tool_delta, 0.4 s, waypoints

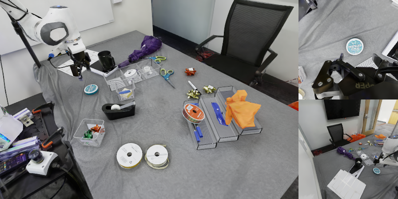R -385 524 791, 0 100 0, 20 -1 98, 87. Camera 633, -5 67 74, 100 7 0

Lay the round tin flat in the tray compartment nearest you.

R499501602500500500501
